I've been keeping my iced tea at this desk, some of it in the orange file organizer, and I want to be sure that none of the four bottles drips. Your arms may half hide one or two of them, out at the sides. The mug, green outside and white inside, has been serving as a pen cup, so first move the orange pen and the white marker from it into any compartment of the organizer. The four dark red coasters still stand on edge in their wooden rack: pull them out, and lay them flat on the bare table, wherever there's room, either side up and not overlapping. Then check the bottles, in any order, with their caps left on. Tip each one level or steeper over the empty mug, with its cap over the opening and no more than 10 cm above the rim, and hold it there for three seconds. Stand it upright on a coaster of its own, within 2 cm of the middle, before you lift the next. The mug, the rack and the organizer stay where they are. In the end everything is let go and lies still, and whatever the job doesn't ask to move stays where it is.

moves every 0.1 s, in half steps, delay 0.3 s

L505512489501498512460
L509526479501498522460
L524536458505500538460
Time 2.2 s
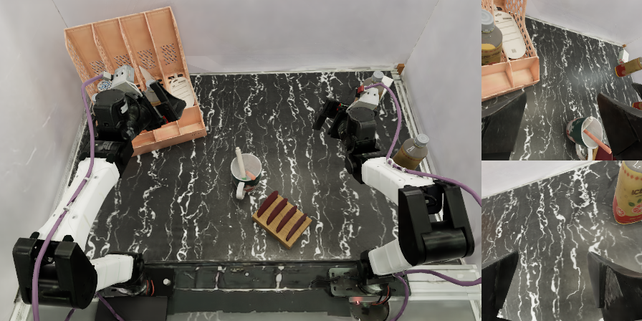C559 R561697403497530595595530493092 L447669392532529590584447488086

L534536444511502549488
L550532425518506563492
L557534415522508572500
L566540403525510576500
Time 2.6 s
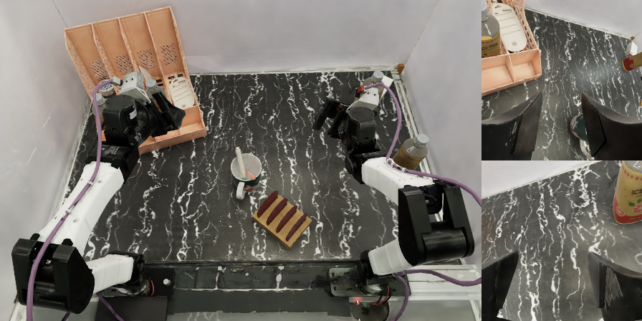C559 R561697403497530595595530493092 L453675387531534589589457485041

L565542402529510578500
L565550399529512578500
L565554399532514578500
L566550406533518570500
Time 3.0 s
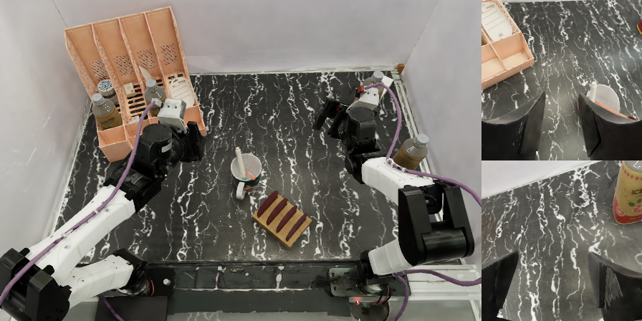C559 R561697403497530595595530493092 L472683367534535587594494466041

L566548411534518562500
L559540435531516549500
L558532451530516538500
L553516492522510521500
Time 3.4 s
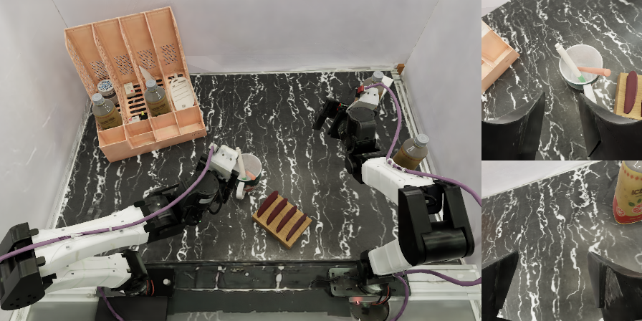C559 R561697403497530595595530493092 L488694347539537584580530449041

L550504521519504509500
L531502539512498503500
L518500546508494501500
L511488536505494497500
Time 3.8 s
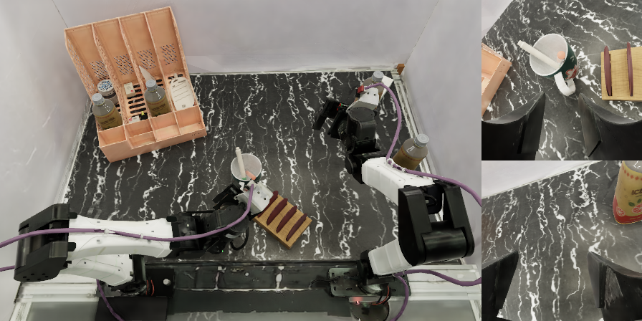C559 R561697403497530595595530493092 L496700342542537583570545445041

L512482523505498494500
L517476513504502492500
L517476510504502492500
L513478508504500495500
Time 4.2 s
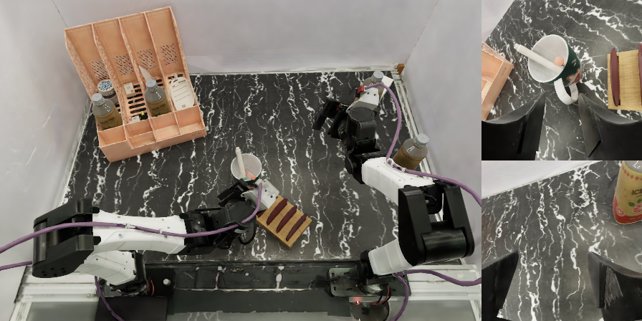C559 R561697403497530595595530493092 L496703347538537585570549448041

L511480509
L509482509
L505488507
L502496503
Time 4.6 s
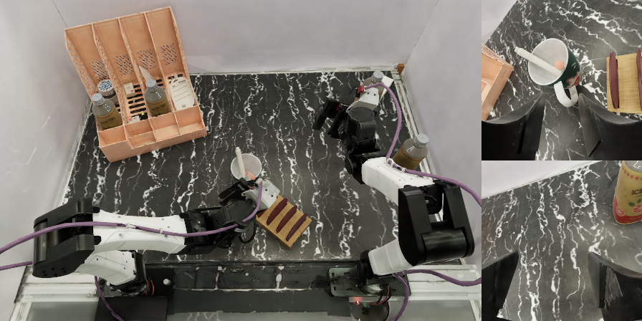C559 R561697403497530595595530493092 L497701347539535585570548448041

hold
hold
hold
hold
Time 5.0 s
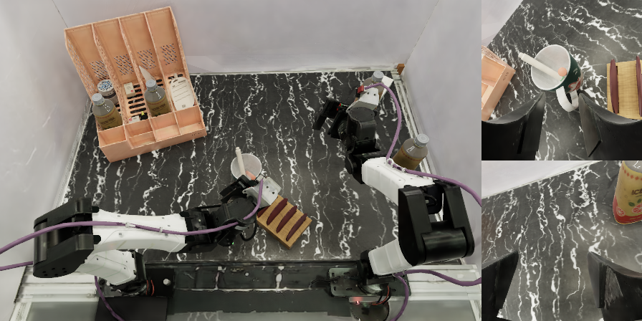C559 R561697403497530595595530493092 L498700348539534585571547448041

hold
L513500515502502496500
L529502531503506493500
L534510544503504493500
L533514550501504494500
L528514542500504497500
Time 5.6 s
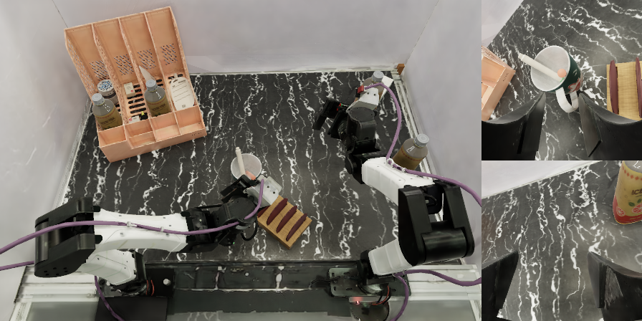C559 R561697403497530595595530493092 L499700350539533586572547449041

L521512536499502498500
L515504521
L510500510
L506498501
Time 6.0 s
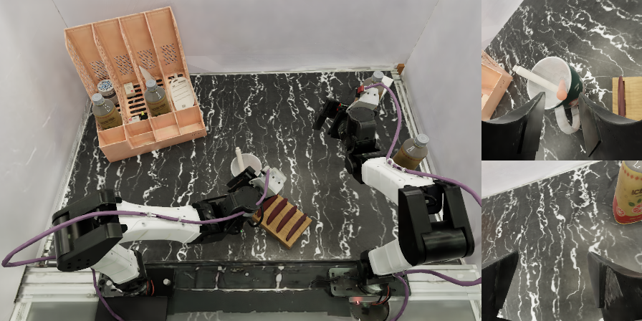C559 R561697403497530595595530493092 L502704358538534586572548449041

L504498499
hold
hold
hold
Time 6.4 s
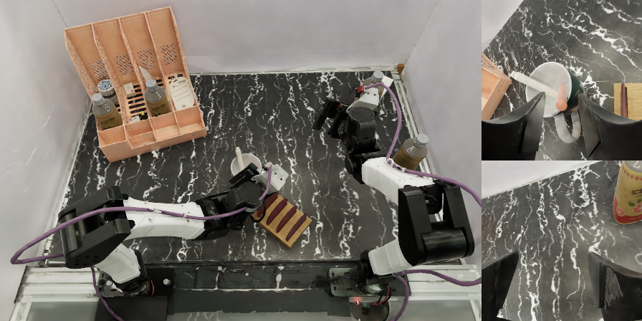C559 R561697403497530595595530493092 L503704359539534586572547449041

hold
L500500500500500500460
L500500500500500500460
L500500500500500500474
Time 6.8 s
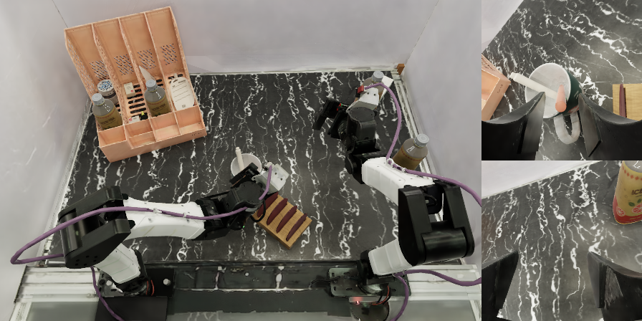C559 R561697403497530595595530493092 L504704359540534585572547448034

L499502498500500500490
L499502498500500500490
L499502498500500500490
L500474497
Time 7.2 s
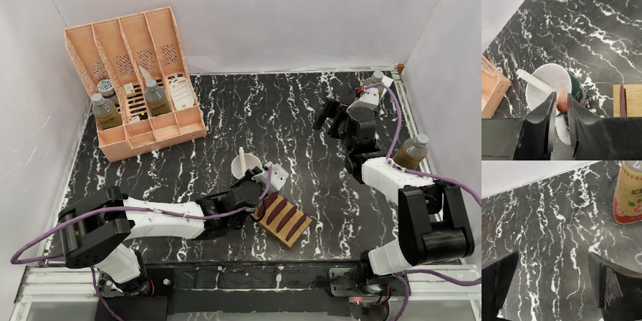C559 R561697403497530595595530493092 L503704359540533585572547448011

L502448496
L498426494498500501490
L493410493498500501490
L486406490
L482410488496500508490
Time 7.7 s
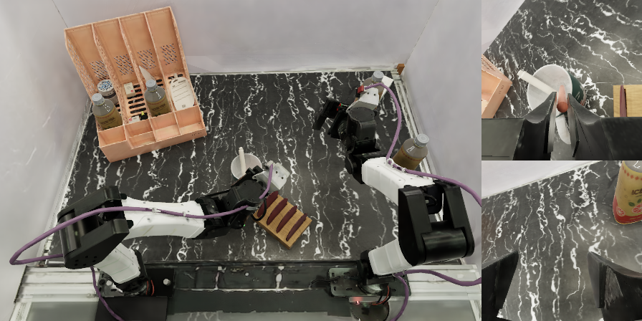C559 R561697403497530595595530493092 L504700359540534585572547448011

L483416490495500511490
L486418490495500511490
L489436491496500508490
L490454493496500505490
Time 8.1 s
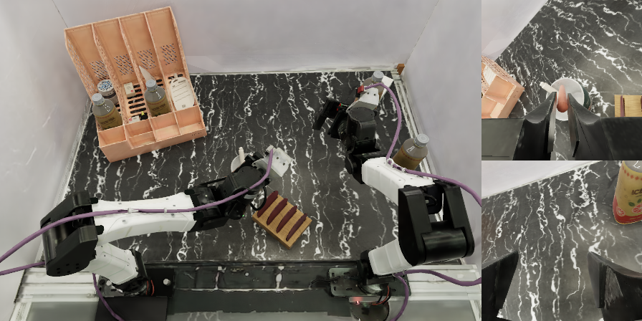C559 R561697403497530595595530493092 L504683359540532586573546449011

L490478493
L490490493
L490494493
L493492493
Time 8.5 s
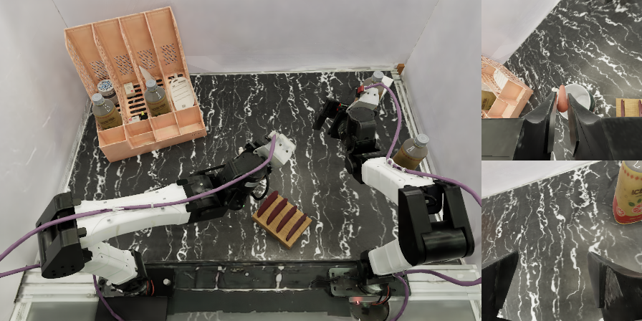C559 R561697403497530595595530493092 L505675359540533585572546448011

L494488495
L494488495
L495488496
L498488497
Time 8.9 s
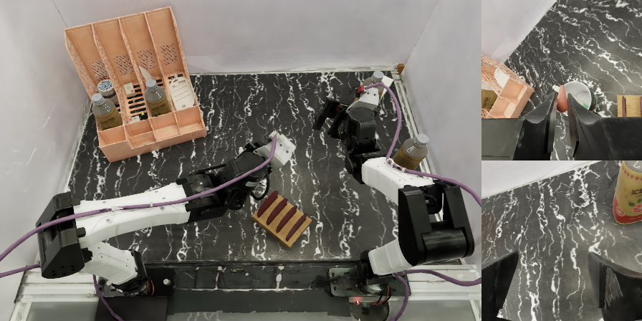C559 R561697403497530595595530493092 L504675359540534585571547448011

L500492497
hold
hold
hold
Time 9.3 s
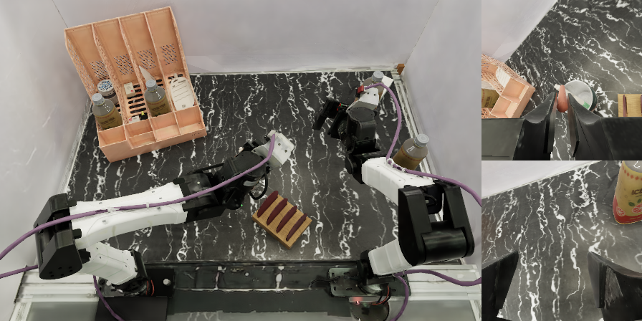C559 R561697403497530595595530493092 L503673359540534585571547448011

hold
hold
L480500497497498500490
L462496495492496499490
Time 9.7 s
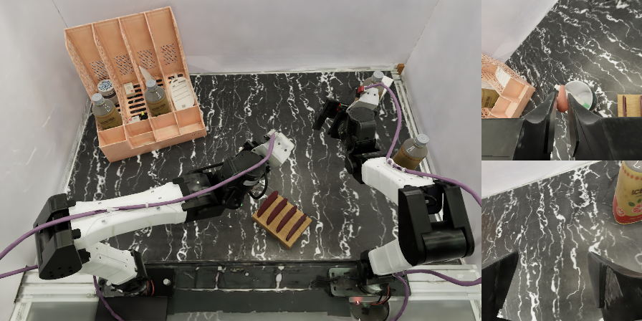C559 R561697403497530595595530493092 L503673359540534585572547448011

L427486501487490492490
L398480512485486489490
L366484537484478484490
L351496550482476486490
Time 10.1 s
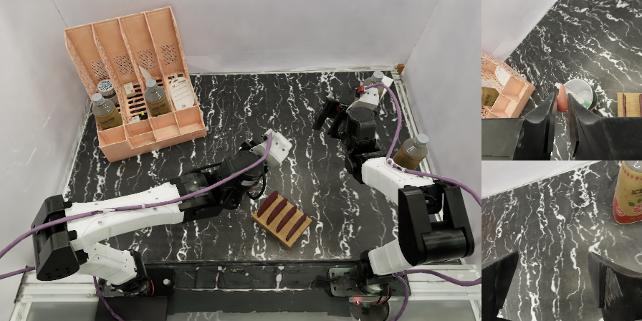C559 R561697403497530595595530493092 L500671358539535585573544448011

L345520559479472488490
L347538561477474489490
L352534562479474488490
L355522562484474484490
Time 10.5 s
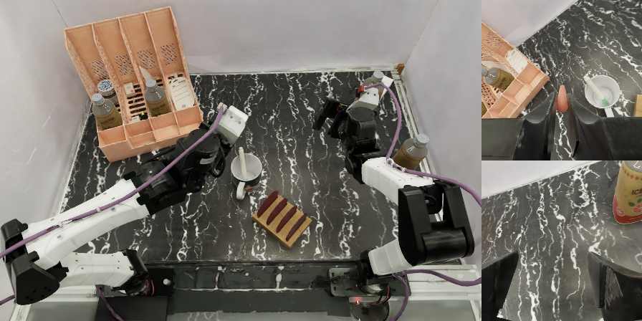C559 R561697403497530595595530493092 L476662367529533590586532461011

L357522565486474483490
L360526569487474482490
L354524568490476480490
L354524570492476479490
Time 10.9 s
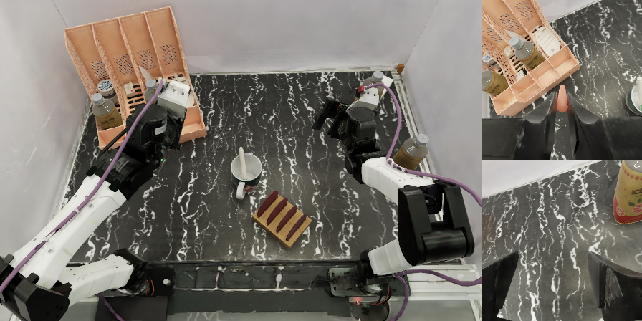C559 R561697403497530595595530493092 L447663378510537592595523481011

L354522568498476480490
L358514570504478482490
L387536559507484485490
L409556548506490491490
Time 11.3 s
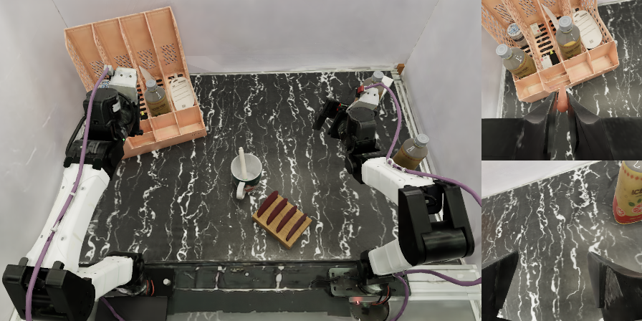C559 R561697403497530595595530493092 L419668387492543590599514502011

L450576536507498495490
L474594529505502497490
L492602523
L495596521
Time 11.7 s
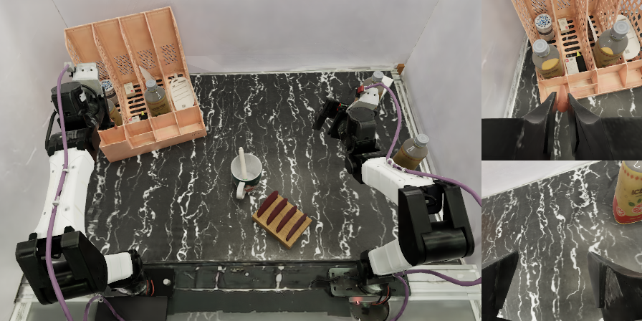C559 R561697403497530595595530493092 L400676393483543589599508515011

L496584518506504501490
L496576515
L496568515504502499490
L495564511
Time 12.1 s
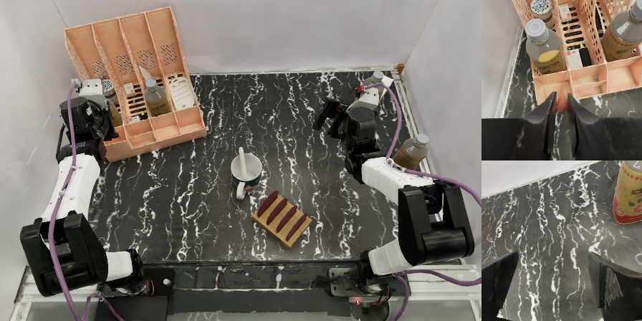C559 R561697403497530595595530493092 L400691394484545588599507514011

L497546512
L497528510
L497516510
L499514506
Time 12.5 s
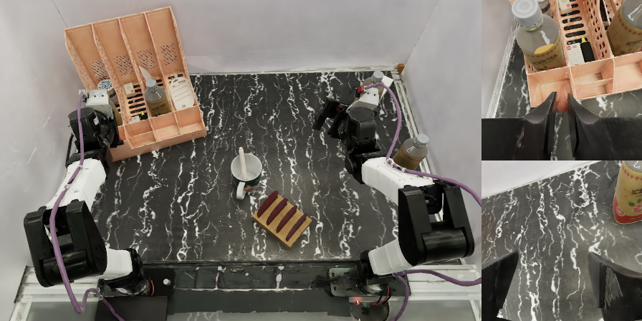C559 R561697403497530595595530493092 L400698395484545588599507514011

L500518503
L498520501
L498522501
L499522498
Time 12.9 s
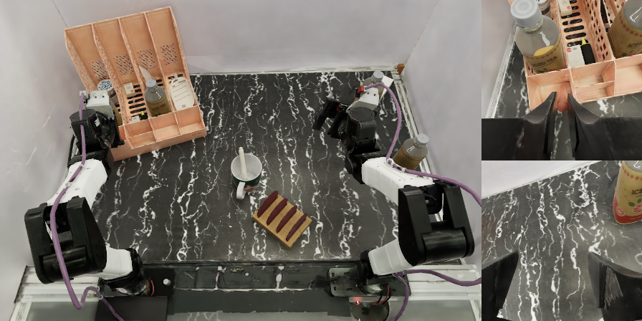C559 R561697403497530595595530493092 L400697396484543589599507514011

L500518497498502501524
L502508499500502500524
L501498502501502502521
hold
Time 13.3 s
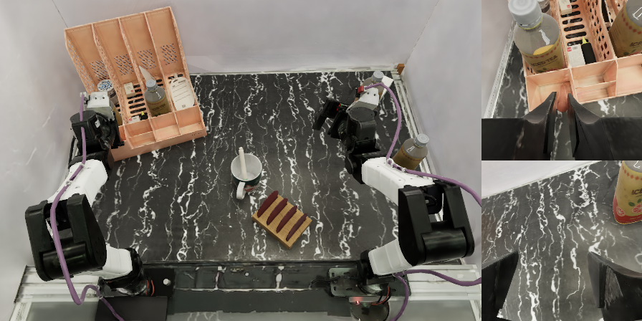C559 R561697403497530595595530493092 L399700396485544589599506514013

hold
hold
hold
hold
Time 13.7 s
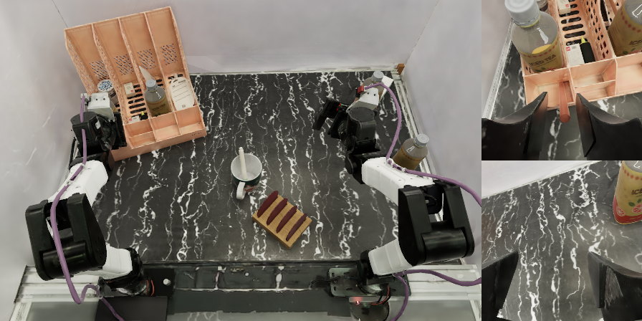C559 R561697403497530595595530493092 L400699396485543589599506513034

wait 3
L501476484
L505450472497500500500
L517430456496502498506
L527406449499504498506
L554414449497506492505
L580440447491510487500
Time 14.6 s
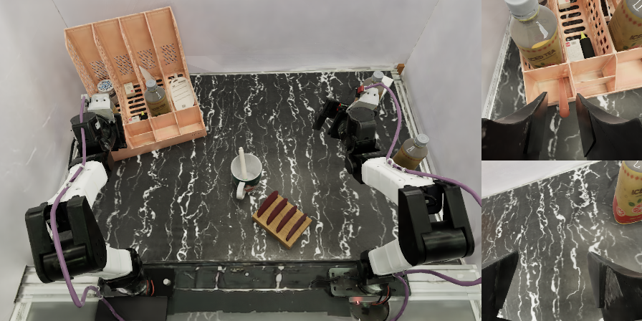C559 R561697403497530595595530493092 L400698393486546588599506513035

L625474447483518480500
L652492445479522474500
L671496444479524471500
L674492447479524468500
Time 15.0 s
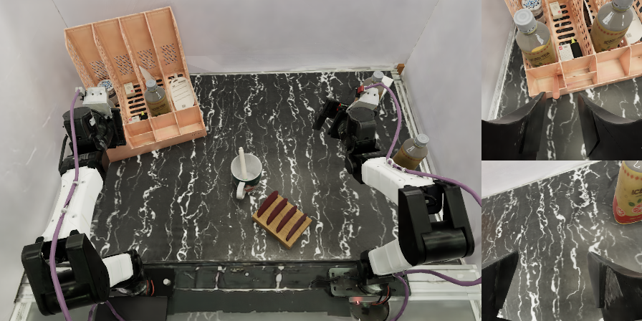C559 R561697403497530595595530493092 L414686386496546589600502503039

L675494449478524469500
L673498452476522470500
L675498453477522472500
L677502455476522473500
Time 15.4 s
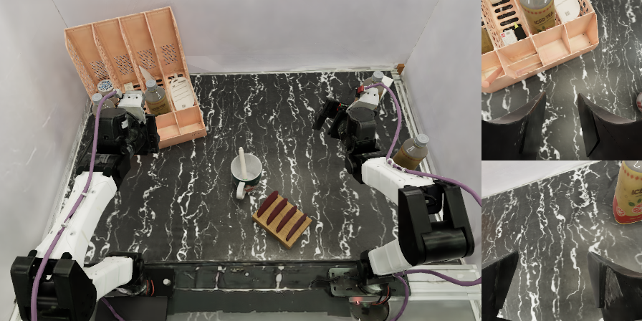C559 R561697403497530595595530493092 L440686379517554583598491485039

L671502464480522475500
L665498473485520476500
L628516497490510483500
L599528518493504487500
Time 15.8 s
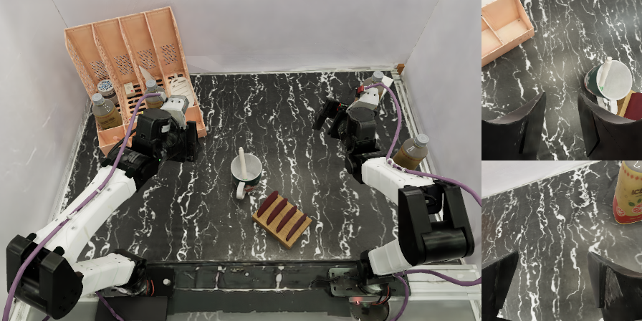C559 R561697403497530595595530493092 L472689371541560568591476466039

L558534532497496492500
L537530538498492497500
L524504530504492495500
L515486521505494494500
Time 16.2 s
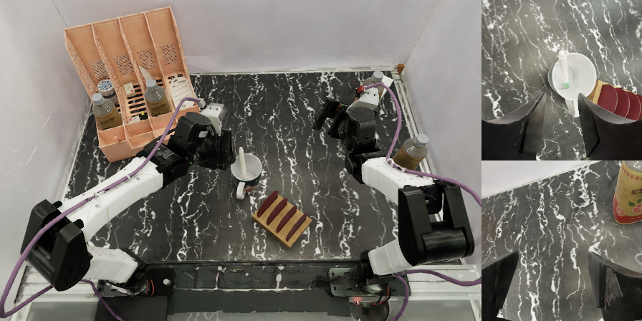C559 R561697403497530595595530493092 L486698370547565560588471462039

L512474516507494493500
L512472513507494493500
L511474512507494493500
L510474510505494494500
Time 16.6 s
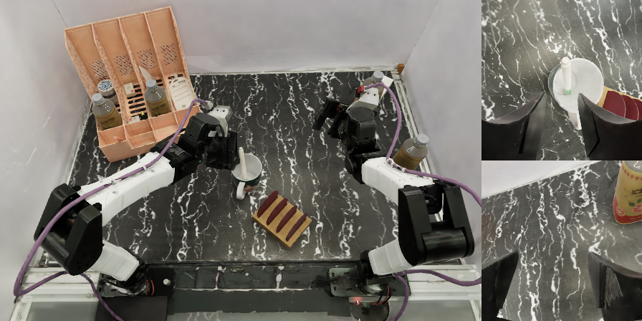C559 R561697403497530595595530493092 L487701372546566559588471463039

L509476509507496495500
L506482505505496497500
L504492502
hold
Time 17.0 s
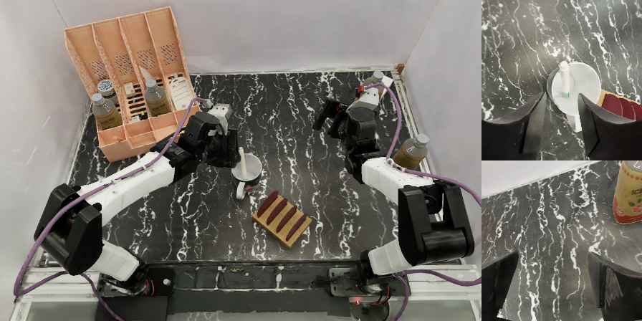C559 R561697403497530595595530493092 L488699373546564561588470464039

hold
hold
hold
hold
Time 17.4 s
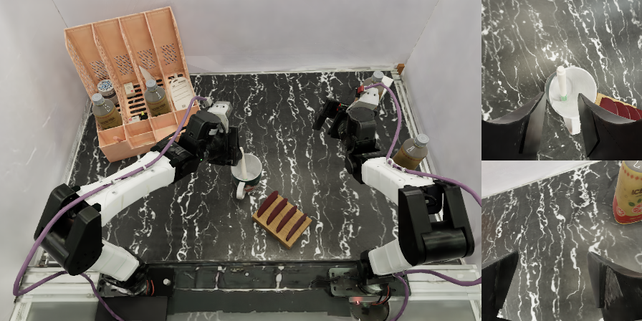C559 R561697403497530595595530493092 L489698374546563563589470465039

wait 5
L506518508498498494500
L511536519498494487500
L524540534499494488500
L533548543497496492500
L528556542493498497500
L523548535493500500500
